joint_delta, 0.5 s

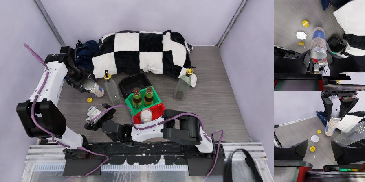R joints 83 122 71 44 39 -11, 177 235 134, 71 69 -11, 69 -68 24, 86. L joints 4 91 81 -68 7 -53, 311 276 168, 21 -11 -97, 81 -54 24, 59. Camera -114 15 854, 49 2 -87, -1 -100 -3

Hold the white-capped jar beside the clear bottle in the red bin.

R500500500500500500501 L547349388425542696484
